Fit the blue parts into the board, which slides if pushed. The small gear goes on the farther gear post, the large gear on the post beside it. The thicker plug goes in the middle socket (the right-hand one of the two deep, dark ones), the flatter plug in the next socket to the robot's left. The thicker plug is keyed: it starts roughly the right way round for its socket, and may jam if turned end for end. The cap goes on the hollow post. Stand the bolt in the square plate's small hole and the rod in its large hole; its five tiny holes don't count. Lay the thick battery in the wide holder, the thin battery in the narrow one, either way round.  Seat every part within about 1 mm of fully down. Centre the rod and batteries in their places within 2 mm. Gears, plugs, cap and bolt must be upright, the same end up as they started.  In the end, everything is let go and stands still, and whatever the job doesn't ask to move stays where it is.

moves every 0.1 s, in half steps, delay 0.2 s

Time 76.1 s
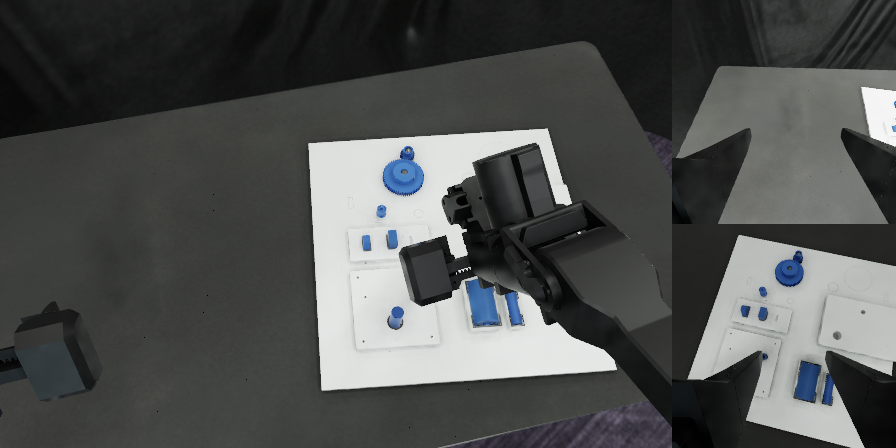C563 R540654316485585550596500528059 L427617288483564575597498524087

R568504418508512503500
R556502432508510501500
R533504457504504501500
R518510477502502500500
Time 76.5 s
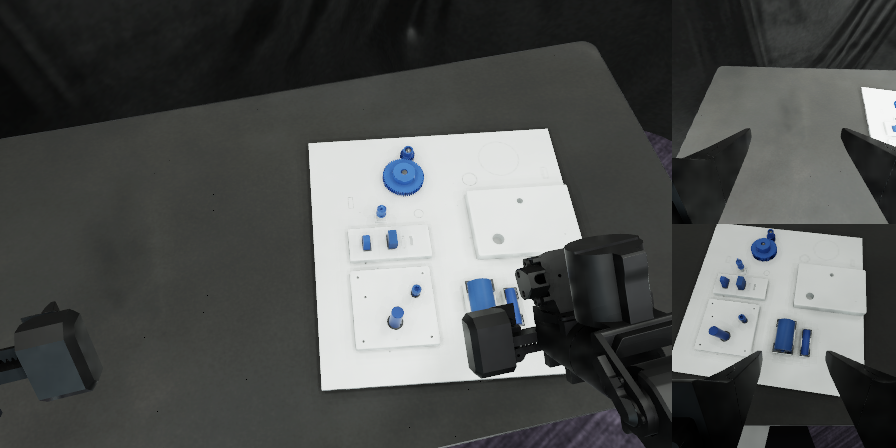C563 R554654300489582556598500520059 L427617288483564575597498524087

R505506493
hold
hold
hold
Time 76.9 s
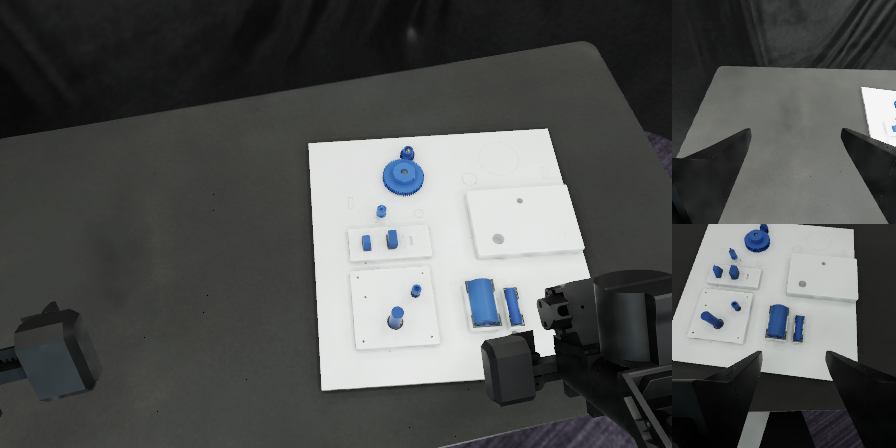C563 R556656297489582556598500519059 L427617288483564575597498524087

hold
hold
hold
hold
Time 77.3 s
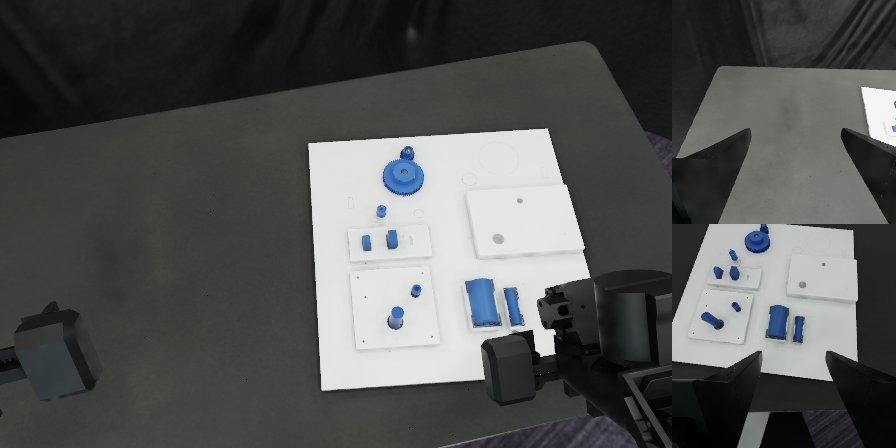C563 R556656297489582556598500519059 L427617288483564575597498524087

hold
hold
hold
hold
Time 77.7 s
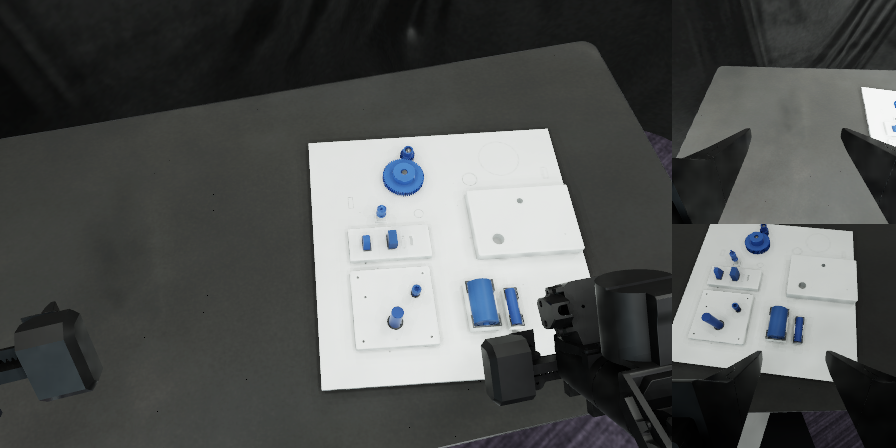C563 R556655297489582556598500519059 L427617288483564575597498524087

hold
hold
hold
hold
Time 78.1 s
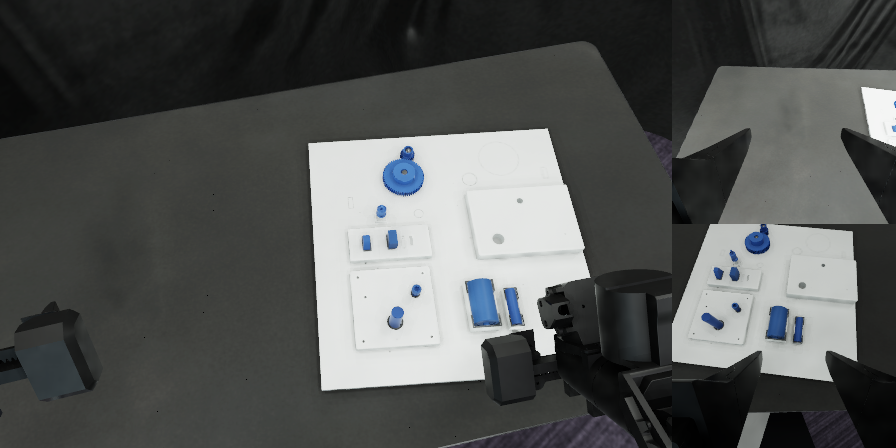C563 R556655297489582556598500519059 L427617288483564575597498524087

done
